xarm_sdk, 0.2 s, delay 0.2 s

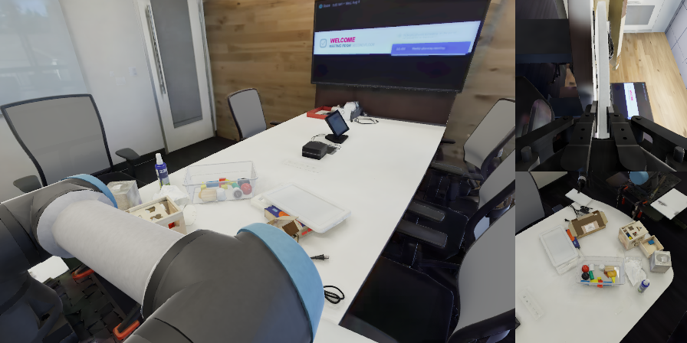R 374 -469 10, 75 66 4, -1 -4 100, 9. Camera 67 -512 636, 69 56 -45, 62 -78 -3
arm.set_servo_cartesian([374.2, -468.7, 10.1, 88.0, -1.0, 131.5])
arm.set_gripper_position(92)

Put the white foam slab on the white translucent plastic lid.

arm.set_servo_cartesian([368.3, -474.6, 8.2, 87.9, -1.3, 131.5])
arm.set_gripper_position(3)
